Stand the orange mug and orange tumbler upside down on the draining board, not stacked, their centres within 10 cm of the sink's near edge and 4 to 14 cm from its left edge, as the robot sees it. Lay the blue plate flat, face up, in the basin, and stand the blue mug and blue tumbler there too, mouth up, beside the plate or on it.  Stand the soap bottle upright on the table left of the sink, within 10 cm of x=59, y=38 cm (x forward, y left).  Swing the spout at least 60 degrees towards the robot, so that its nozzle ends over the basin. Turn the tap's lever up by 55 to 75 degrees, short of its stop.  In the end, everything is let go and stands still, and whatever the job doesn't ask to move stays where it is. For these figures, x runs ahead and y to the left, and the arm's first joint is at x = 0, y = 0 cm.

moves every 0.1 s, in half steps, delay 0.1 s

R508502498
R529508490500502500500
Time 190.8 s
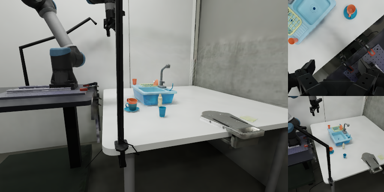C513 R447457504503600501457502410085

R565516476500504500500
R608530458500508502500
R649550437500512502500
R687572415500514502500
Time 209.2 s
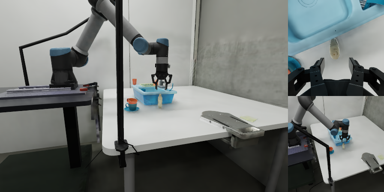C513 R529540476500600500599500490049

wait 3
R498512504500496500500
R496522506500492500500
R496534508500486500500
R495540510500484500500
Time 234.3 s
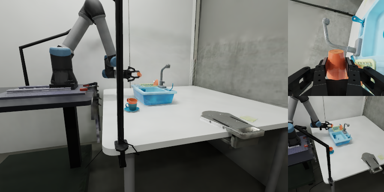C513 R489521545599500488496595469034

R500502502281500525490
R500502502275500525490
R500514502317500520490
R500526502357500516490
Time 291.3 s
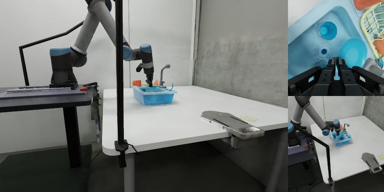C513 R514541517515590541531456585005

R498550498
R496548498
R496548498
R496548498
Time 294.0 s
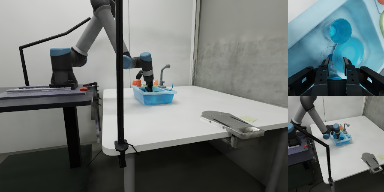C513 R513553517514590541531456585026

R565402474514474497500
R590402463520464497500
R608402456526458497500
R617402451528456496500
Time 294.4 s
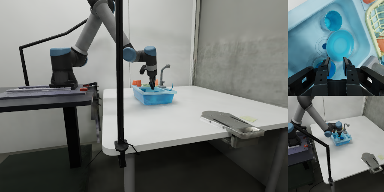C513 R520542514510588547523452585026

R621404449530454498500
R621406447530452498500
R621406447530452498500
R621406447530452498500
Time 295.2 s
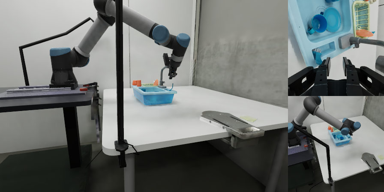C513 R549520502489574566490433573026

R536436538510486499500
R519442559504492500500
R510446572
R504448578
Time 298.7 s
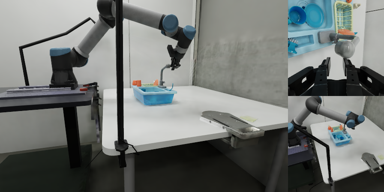C513 R552506515483570569484429569026

R463490486508494502500
R459490488508494502500
R465490490506494502500
R461488492508494502500
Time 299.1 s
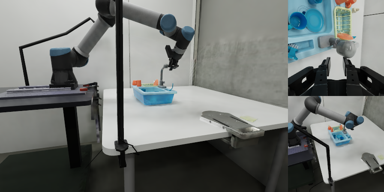C513 R548506513481568571483427566026

R459488492508494502500
R464488494506494500500
R460488496508494500500
R458488498508494500500
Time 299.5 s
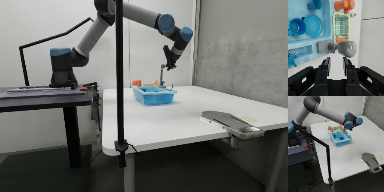C513 R543506512478566572482425563026

R462490498506494500500
R460490500508494502500
R458490502508494502500
R462488504506494502500
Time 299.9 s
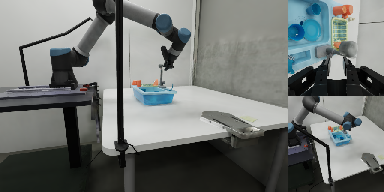C513 R539506512476564573481423561026

R460488506506494502500
R458488508506494502500
R462490508506496502500
R461490510508494502500
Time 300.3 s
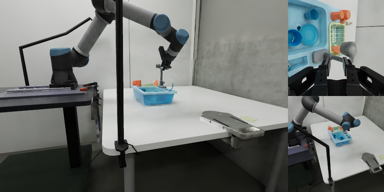C513 R534506513474561575480421558026

R459490512508494502500
R461490512508494502500
R461490514508494502500
R459490516508494502500
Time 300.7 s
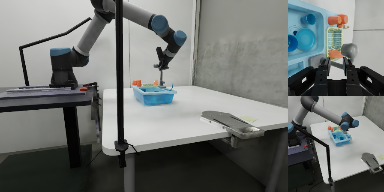C513 R529506514471558576480419555026

R463490518506494502500
R461490520506494502500
R461490522506494502500
R461490524506494502500
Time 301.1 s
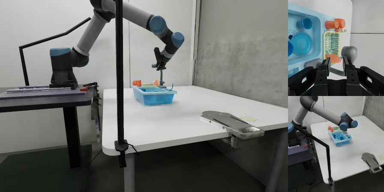C513 R524506516469556577480417552026

R462490528506494502500
R462490530508494502500
R464490530508494502500
R466490532506494502500
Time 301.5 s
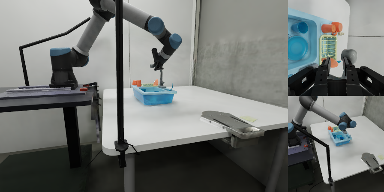C513 R520506518466553578479415549026

R468490532506494502500
R474490528504496502500
R477490523
R481490521504498500500
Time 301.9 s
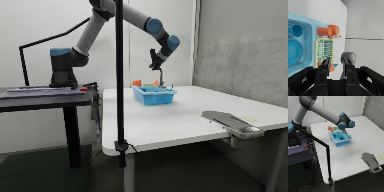C513 R516506522464551578479414547026

R487490515
R491490511
R505464486
R518440463
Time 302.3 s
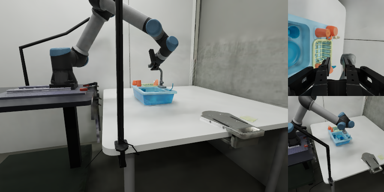C513 R514506523463550579480413545026

R518440463
R516450469
R511464479
R507476490
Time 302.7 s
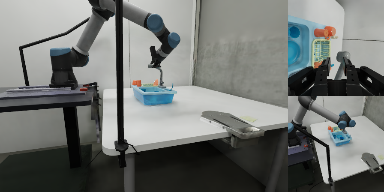C513 R516501519463549579480413545026

R504482494
R504488498
R502492500
hold
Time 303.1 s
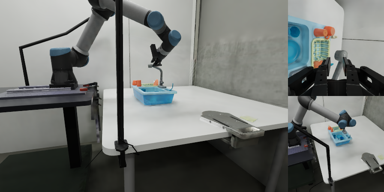C513 R516498518463550579479413545026

hold
hold
R498504502
R498504502
R498504502
R498504502
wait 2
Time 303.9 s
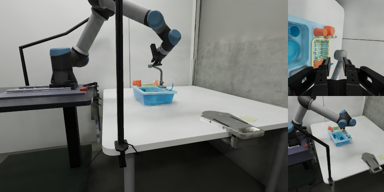C513 R516498518464550579479413545026

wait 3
R514518505
R545566517
R582630535
R611690554
R616720565500502500500
R591680555
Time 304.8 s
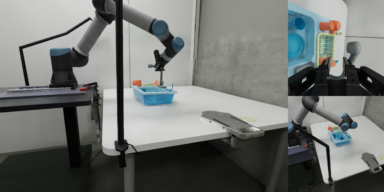C513 R524511522463550579479413545026

R569648546
R542596530
R525558519
R513534509
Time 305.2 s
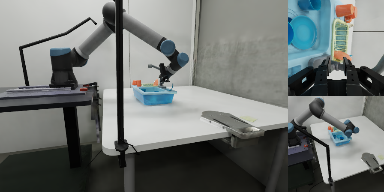C513 R533529528464550579479413545026

R506518504
R504510502
R502502500
R500498498
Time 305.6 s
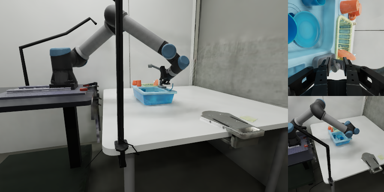C513 R535533529464550579479413545026

R498494498
R498494498
R498494498
R498494498
R498494498
R498496498
R500496498
hold
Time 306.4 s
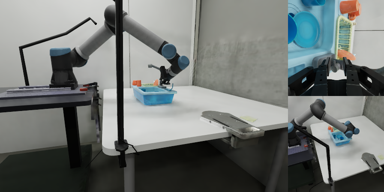C513 R535533529464550579479413545026

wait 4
R498510508
R497518516
R495526522
R492526531
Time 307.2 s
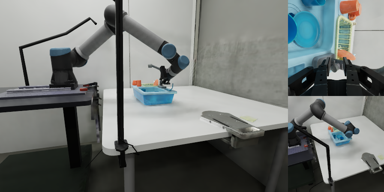C513 R535533529464550579479413545026

R488524537
R488520533
R488516529
R491506521
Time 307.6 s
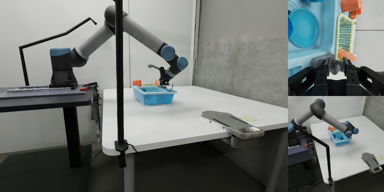C513 R534535532464550579479413545026

R493498514
R497490510
R500484508
R500480506
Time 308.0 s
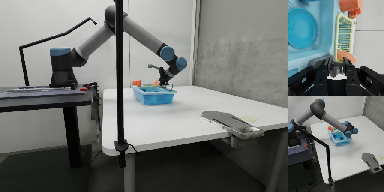C513 R533535534464550579479413545026

R502478506
R502474506
R502474506
R502472506
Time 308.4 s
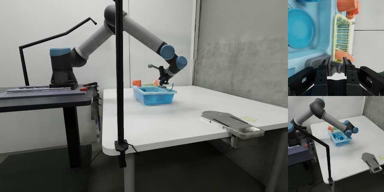C513 R533533534464550579479413545026

R502472504
R502472504
R502472504
R502472504
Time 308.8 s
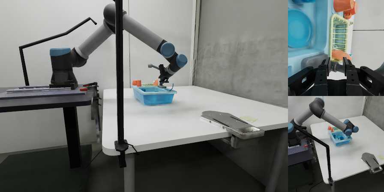C513 R533530534464550579480413545026

R502474504
R511456477500500500508
R521438451500500500508
R526432436500500500533
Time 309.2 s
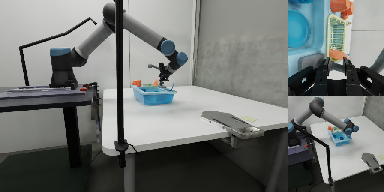C513 R533526534464550579480413545026

R530430430500500500533
R530436432500500500540
R528440436500500500540
R521456453500500500536
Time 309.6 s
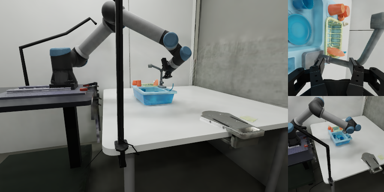C513 R537518526464550579480413545054

R514472469500500500526
R509486481500500500513
R506496492500500500510
R504500496
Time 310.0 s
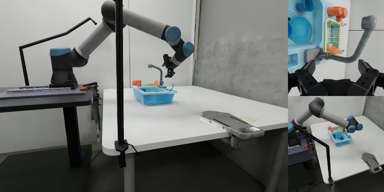C513 R539514521464550579480413545085

hold
R502504500
R500504500
R500504500
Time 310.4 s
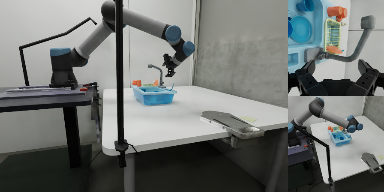C513 R539513521464550579479413545085

hold
hold
hold
hold
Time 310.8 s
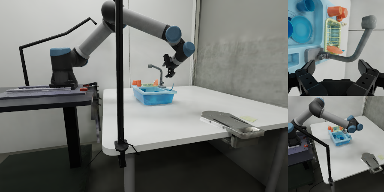C513 R539514521464550579480413545085

hold
hold
hold
hold
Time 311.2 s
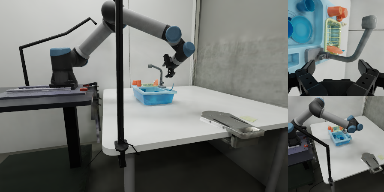C513 R539514521464550579480413545085

hold
hold
hold
hold
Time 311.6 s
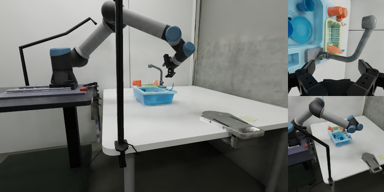C513 R539514521464550579480413545085

hold
hold
hold
hold
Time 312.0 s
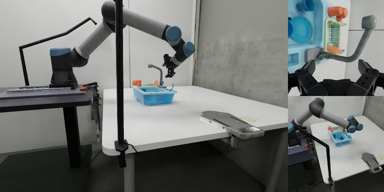C513 R539514521464550579480413545085

done
